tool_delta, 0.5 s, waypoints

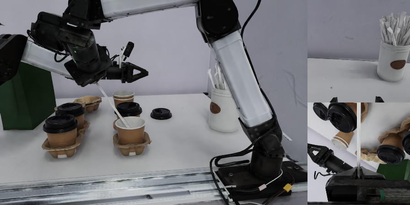R -170 126 605, -11 61 79, -78 44 -44, 4. L -37 145 824, 98 5 21, 21 -1 -98, 36. Camera 339, 0 31 95, 100 0 0

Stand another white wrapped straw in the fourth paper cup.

R504503510501500500546 L500500500501500500499
